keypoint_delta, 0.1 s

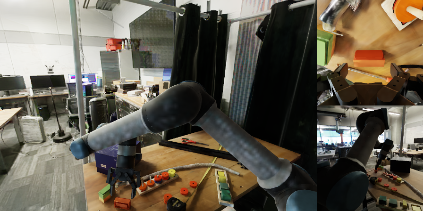R -158 499 517, -9 90 -42, 98 0 -20, 80. Camera 552, -1 25 97, 100 2 0

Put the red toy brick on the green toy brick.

R500529500505501501496501503
